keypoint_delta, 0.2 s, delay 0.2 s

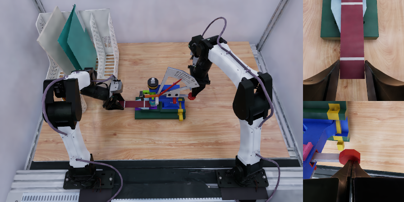R 178 788 536, -14 99 -2, 99 14 -2, 0. L -142 861 525, 87 50 -1, -1 0 -100, 35. Camera 920, -1 85 53, 100 1 0

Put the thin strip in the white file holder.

R497519503505500491506499491 L463482501499500532499501462
